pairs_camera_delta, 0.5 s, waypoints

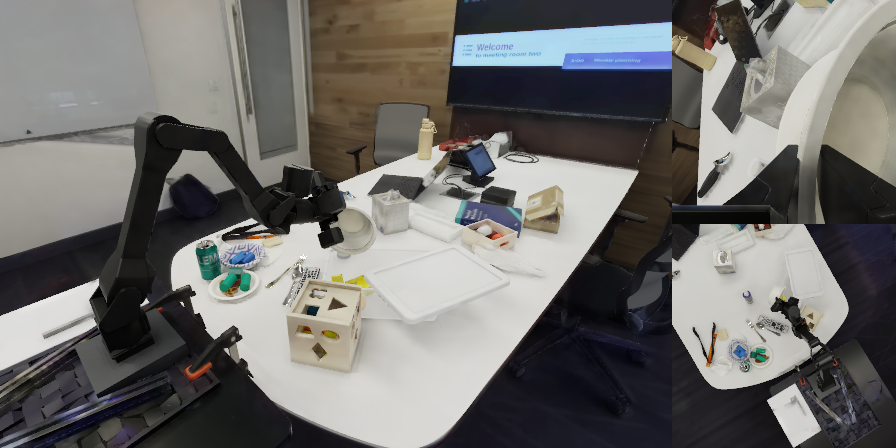R 6 -40 896, 60 -7 80, 31 94 -14, 6. Camera 638, -2 -90 -45

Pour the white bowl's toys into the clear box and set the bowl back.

position x=-2 y=+7 z=-10 rotation rx=+5.7 ry=+0.5 rz=+0.3 grip=-1
